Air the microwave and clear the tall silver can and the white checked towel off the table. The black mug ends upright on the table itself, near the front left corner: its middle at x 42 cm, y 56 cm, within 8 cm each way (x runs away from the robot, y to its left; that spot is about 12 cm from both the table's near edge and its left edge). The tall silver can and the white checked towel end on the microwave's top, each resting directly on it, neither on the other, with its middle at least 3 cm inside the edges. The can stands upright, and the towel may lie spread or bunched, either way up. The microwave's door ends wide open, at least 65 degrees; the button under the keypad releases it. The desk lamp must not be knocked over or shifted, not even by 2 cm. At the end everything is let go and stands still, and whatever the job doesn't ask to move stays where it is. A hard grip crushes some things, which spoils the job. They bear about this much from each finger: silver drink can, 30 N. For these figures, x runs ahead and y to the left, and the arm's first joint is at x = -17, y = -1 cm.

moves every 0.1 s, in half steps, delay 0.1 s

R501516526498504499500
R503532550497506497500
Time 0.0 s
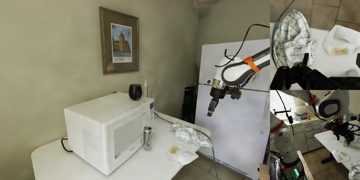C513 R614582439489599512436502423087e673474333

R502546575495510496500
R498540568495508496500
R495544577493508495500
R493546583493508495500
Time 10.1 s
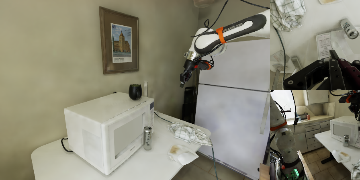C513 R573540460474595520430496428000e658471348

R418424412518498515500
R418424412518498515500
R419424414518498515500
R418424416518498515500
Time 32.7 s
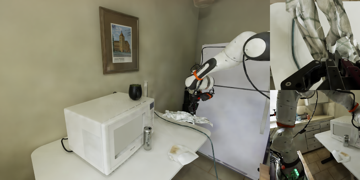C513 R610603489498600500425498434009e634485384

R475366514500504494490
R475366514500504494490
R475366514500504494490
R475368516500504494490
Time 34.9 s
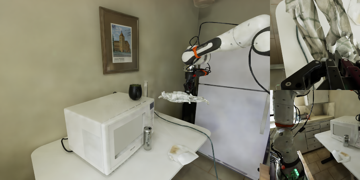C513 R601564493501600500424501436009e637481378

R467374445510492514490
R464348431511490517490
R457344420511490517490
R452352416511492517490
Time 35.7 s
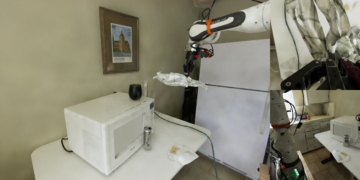C513 R587528477487599509429497430009e647474363

R432456425507494509490
R453476442506496507490
R450484445506496507490
R445488443507496509490
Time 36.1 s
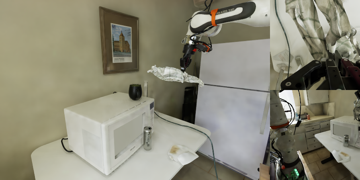C513 R577520468482598512431496428009e649472357

R431486438507496509490
R442490449507496509490
R439490447509496510490
R436490448509496510490
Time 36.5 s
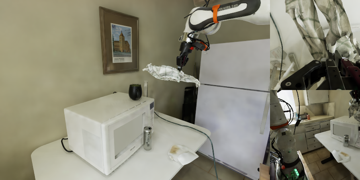C513 R569518461480597512432495426009e650472355

R428488441511496511490
R442492450509498510490
R440490450509498510490
R438490449509498510490
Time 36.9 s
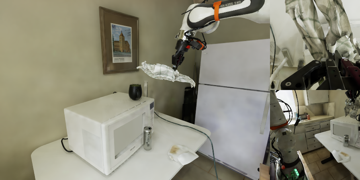C513 R558515453476596514434495425009e650472353

R429488444509496510490
R441492452510498508490
R438492453509498510490
R434492454509498510490
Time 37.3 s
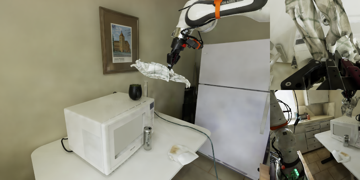C513 R549513446473595516435495424009e650471351

R427490449508496512490
R439492458509496510490
R433492462509498510490
R427494466509498510490
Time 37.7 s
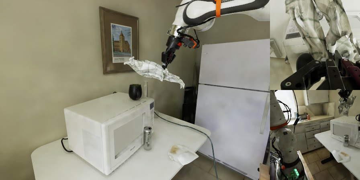C513 R539512440470594518437495423009e649471351

R415494466509498510490
R426498475507498509490
R417496482507498509490
R410494490508498512490
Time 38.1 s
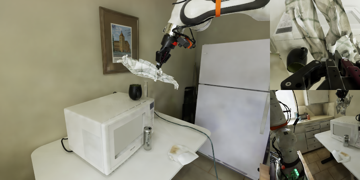C513 R529511434467592520438495422009e647472351

R397492491508498512490
R413492493507498509490
R408494502507498509490
R403494508507498511490
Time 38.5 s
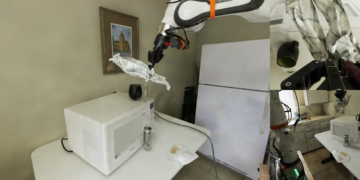C513 R518510431463590522439494421009e642472353

R392494515508498512490
R408496512507498511490
R404500522507498511490
R401500529505500510490
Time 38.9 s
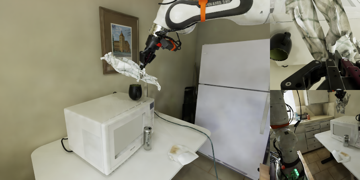C513 R507510432460588524440494420009e635474356

R394500537507500511490
R409498532505500510490
R406504535505500510490
R402506538504500512490
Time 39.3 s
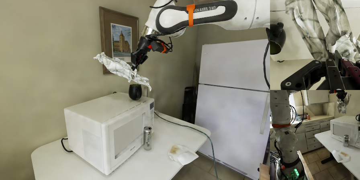C513 R496511435457587525440494420009e627478361

R395508542506500513490
R415506534505500510490
R414518536505500510490
R413526538507498511490
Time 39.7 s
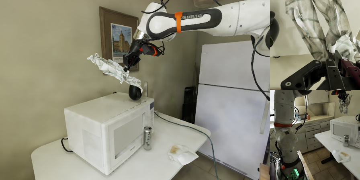C513 R485514440455585526440493420009e618483366

R412532540506498513490
R414546541506500513490
R419556540504500512490
R428554537505500510490
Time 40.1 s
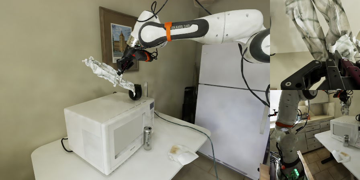C513 R475520444452583528441493420009e611489370

R436560534505500510490
R442564534505500510490
R453554529505500508490
R457560529505500508490
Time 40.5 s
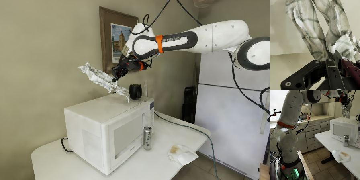C513 R467531448450582528441492420009e605495373

R456566531505500508490
R462556526504500508490
R463562529504500508490
R463558529504500508490
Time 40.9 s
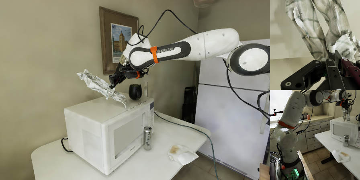C513 R463541451449581529441492419009e601500376

R465554530505500508490
R473536526504500508490
R476532523504500508490
R479528522504500506490
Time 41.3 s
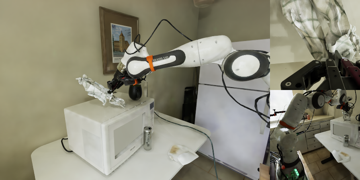C513 R459549453448580529442491419009e598505378

R481528523504500506490
R482526521504500506490
R482522519504500506490
R484518520504500506490
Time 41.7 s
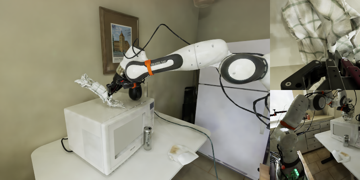C513 R457553454448580529441491419009e596507378

R485516518504500506490
R485514518504500506490
R487518517504500506490
R488516515
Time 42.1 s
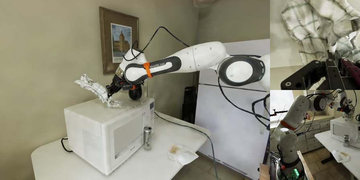C513 R456555455447579530442491419009e595509379

R491514514
R493512512
R494512511
R496512511
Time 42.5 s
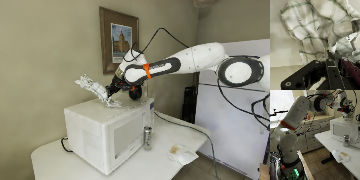C513 R455556456446578530442491419009e595510379

R496512509
R500510506
R500508504
R502506501
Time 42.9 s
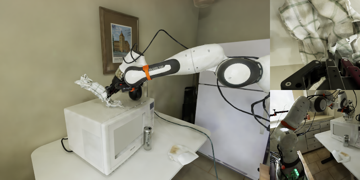C513 R454556457445577531442491419009e594511380

R504506501
R504506501
R504506500
R503506499
R503506499
R503504499499500497540
